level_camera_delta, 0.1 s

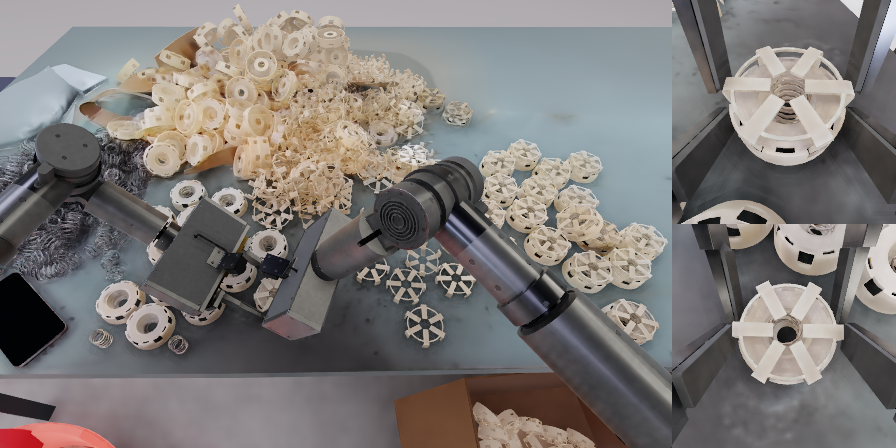R -83 496 224, -48 86 15, 31 0 95, 62. L -109 514 232, 75 62 -23, -29 0 -96, 62. Camera 533, 1 82 58, 100 -1 0

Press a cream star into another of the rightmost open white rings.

R500502500500500500488 L501500496500501500496
